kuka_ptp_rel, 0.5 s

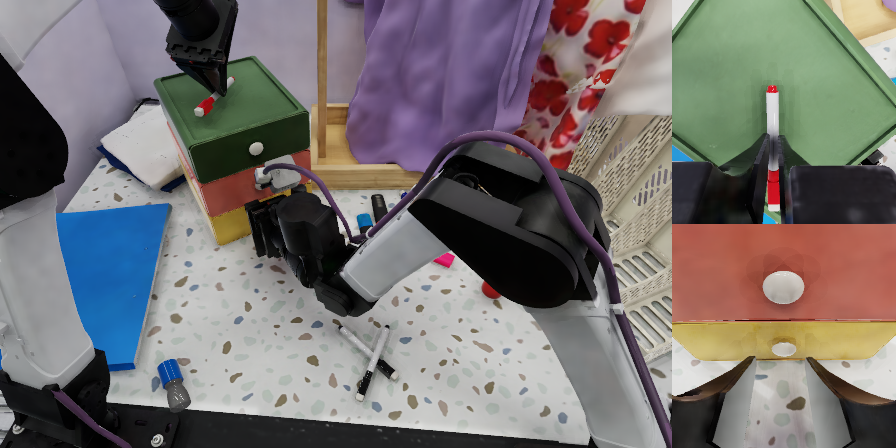R joints 59 131 66 55 25 4, 350 152 54, 81 56 -18, 56 -83 -1, 45. L joints -11 110 120 -68 0 0, 433 221 251, 51 -10 -85, -19 -98 0, 8. Camera -111 8 568, 66 4 -75, 8 -100 2

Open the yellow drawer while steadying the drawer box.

R: PTP_REL {A1 -0.65, A2 1.20, A3 2.97, A4 -1.70, A5 -0.60, A6 -0.13}
R: GRIP(44.1)
L: PTP_REL {A1 0.02, A2 -1.83, A3 -5.99, A4 4.09, A5 0.00, A6 0.00}
L: GRIP(0.0)
